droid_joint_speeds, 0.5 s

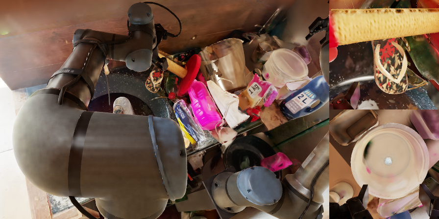R joints -137 -130 -42 -98 90 -13, 416 -949 280, 0 0 -100, -57 -82 0, 71. L joints -115 -126 -78 -57 75 24, 592 -201 117, 4 -30 -95, -79 -59 16, 88. Camera 101 120 794, 36 -36 -86, -42 -89 20

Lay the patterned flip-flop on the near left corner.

[0.00, 0.00, 0.00, 0.00, 0.00, 0.00, 0.21, -0.05, -0.14, 0.14, -0.09, 0.08, -0.29, 0.00]
